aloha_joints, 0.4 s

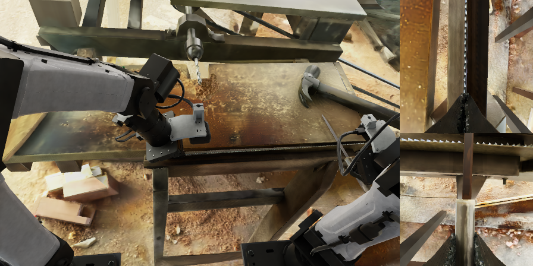R joints -58 84 41 -39 -18 -62, 172 -400 34, 33 5 -94, 8 -100 -3, 15. L joints -33 96 51 -32 20 51, 234 -2 39, 0 -41 -91, -100 -5 3, 2. Camera -86 5 585, 57 -9 -82, -8 -100 5
[-0.581, 1.667, 0.895, -0.552, 0.344, 0.886, 0.03, -1.019, 1.467, 0.710, -0.675, -0.317, -1.085, 0.16]

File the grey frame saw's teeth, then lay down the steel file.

[-0.581, 1.667, 0.895, -0.552, 0.345, 0.886, 0.00, -0.921, 1.534, 0.749, -0.613, -0.264, -0.946, 0.00]
